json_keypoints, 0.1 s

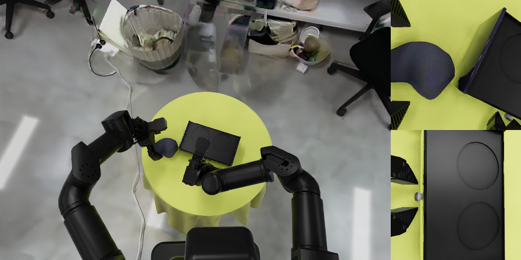R 444 7 41, 38 -13 -91, -34 -94 -1, 38. L 537 195 32, 4 -32 -95, -99 -12 0, 108. Camera 71 42 1279, 40 0 -92, -2 -100 -1
{"right": {"points": [397.7, 22.7, 150.4, 453.6, 34.5, 40.9, 433.6, -20.0, 40.2]}, "left": {"points": [532.5, 233.2, 145.8, 473.7, 187.9, 31.9, 600.6, 202.6, 32.2]}}

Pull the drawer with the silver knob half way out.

{"right": {"points": [400.3, 21.6, 149.3, 456.6, 33.8, 39.9, 436.2, -21.7, 39.3]}, "left": {"points": [532.2, 230.2, 138.2, 473.7, 185.1, 24.1, 600.4, 199.7, 24.6]}}
